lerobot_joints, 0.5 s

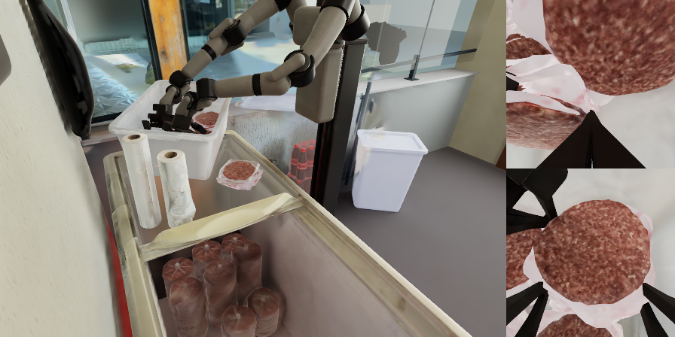R joints -58 9 -77 -27 45 -7 -40, 655 -66 90, 34 61 -71, 92 -37 12, 90. L joints -42 11 -47 -68 -76 -22 -62, 637 28 85, 40 4 -91, -37 92 -12, 0. Torso joints 709. Base. Camera 803 935 538, -40 -76 -51, -89 46 0
{"right_j1.pos": -58.3, "right_j2.pos": 8.6, "right_j3.pos": -76.9, "right_j4.pos": -27.0, "right_j5.pos": 44.7, "right_j6.pos": -7.5, "right_j7.pos": -40.1, "right_grip.pos": 100, "left_j1.pos": -42.3, "left_j2.pos": 11.1, "left_j3.pos": -46.7, "left_j4.pos": -67.8, "left_j5.pos": -75.6, "left_j6.pos": -22.2, "left_j7.pos": -62.2, "left_grip.pos": 0, "t1.pos": 708.9, "forward.pos": 0.0, "left.pos": 0.0, "turn_left.pos": 0.0}

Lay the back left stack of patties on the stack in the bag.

{"right_j1.pos": -58.5, "right_j2.pos": 8.6, "right_j3.pos": -77.1, "right_j4.pos": -27.7, "right_j5.pos": 45.2, "right_j6.pos": -7.2, "right_j7.pos": -40.4, "right_grip.pos": 98, "left_j1.pos": -43.0, "left_j2.pos": 10.2, "left_j3.pos": -46.2, "left_j4.pos": -68.1, "left_j5.pos": -75.0, "left_j6.pos": -22.7, "left_j7.pos": -61.8, "left_grip.pos": 0, "t1.pos": 708.9, "forward.pos": 0.0, "left.pos": 0.0, "turn_left.pos": 0.0}
